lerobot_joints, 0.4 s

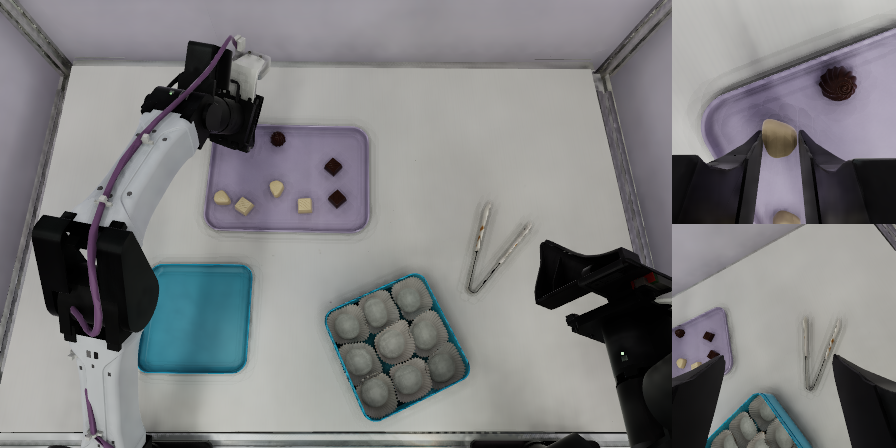R joints 24 42 55 -36 31 34, 254 -266 294, 93 -14 -33, -26 -90 -35, 86. L joints -11 140 121 -40 5 10, 556 181 40, 48 -19 -86, -38 -92 0, 26. Camera 145 11 760, 32 0 -95, 0 -100 0
{"right_j1.pos": 24.4, "right_j2.pos": 42.4, "right_j3.pos": 54.8, "right_j4.pos": -36.0, "right_j5.pos": 31.5, "right_j6.pos": 33.9, "right_grip.pos": 100, "left_j1.pos": -11.0, "left_j2.pos": 140.3, "left_j3.pos": 120.9, "left_j4.pos": -40.1, "left_j5.pos": 5.1, "left_j6.pos": 9.8, "left_grip.pos": 31}

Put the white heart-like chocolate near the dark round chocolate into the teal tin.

{"right_j1.pos": 24.4, "right_j2.pos": 42.4, "right_j3.pos": 54.8, "right_j4.pos": -36.0, "right_j5.pos": 31.5, "right_j6.pos": 33.9, "right_grip.pos": 100, "left_j1.pos": -15.5, "left_j2.pos": 127.5, "left_j3.pos": 113.4, "left_j4.pos": -38.7, "left_j5.pos": 4.4, "left_j6.pos": 8.9, "left_grip.pos": 8}
